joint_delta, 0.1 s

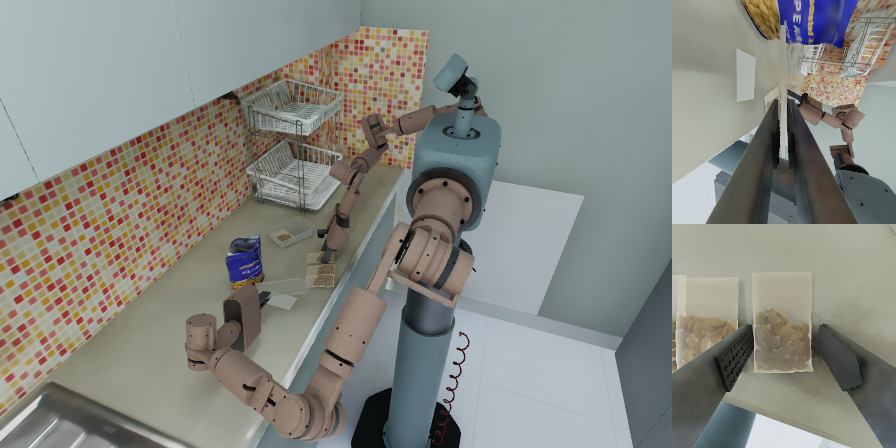R joints -26 89 5 -88 46 84 64, 404 -67 20, 32 13 -94, 37 -93 0, 62. L joints -107 -42 122 -88 -123 62 -6, 431 295 129, 11 -94 -33, 15 -31 94, 5. Camera -70 995 951, 31 -76 -56, -93 -38 0

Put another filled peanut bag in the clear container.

R500501500501500500500493 L500500500500500500500495
